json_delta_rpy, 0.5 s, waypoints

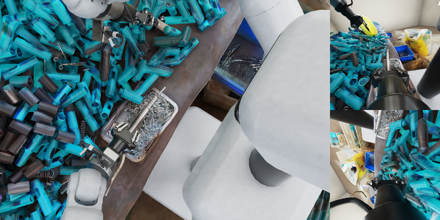R 419 -256 212, -31 -46 -83, 89 15 -42, 30. L 305 3 97, 3 -86 -52, -99 5 -14, 21. Camera 141 104 1095, 11 -16 -98, -84 -55 0

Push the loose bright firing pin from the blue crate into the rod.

{"right": {"position": {"x": 0.4, "y": -0.6, "z": -0.1}}, "left": {"position": {"x": -7.5, "y": 31.3, "z": -34.9}, "rotation": {"roll": 7.1, "pitch": 1.4, "yaw": -2.4}, "grip": 0.00}}
